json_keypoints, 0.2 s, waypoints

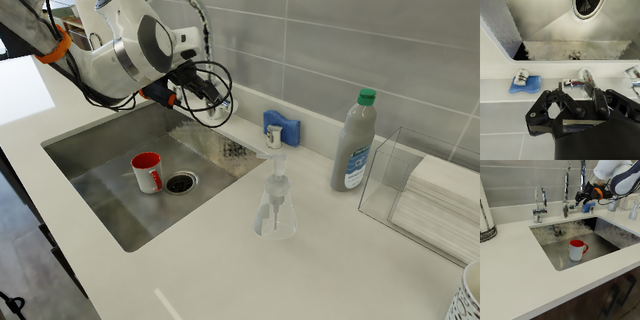R 712 81 112, 58 -2 -81, 6 100 1, 55. Camera 221 -470 463, 58 53 -61, 65 -76 -4
{"arm": {"points": [641.8, 83.8, 208.9, 709.6, 43.4, 111.0, 714.2, 118.5, 112.1]}}

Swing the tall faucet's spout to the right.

{"arm": {"points": [581.0, 89.5, 268.4, 640.4, 37.1, 166.9, 649.5, 130.3, 167.3]}}
